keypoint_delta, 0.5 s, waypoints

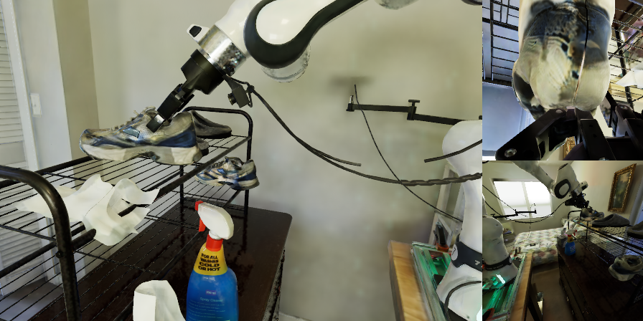R -169 98 586, -68 74 -2, 4 1 -100, 20. Camera 529, 1 27 96, 100 -4 0

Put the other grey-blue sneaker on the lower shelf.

R511494501503502479501501519
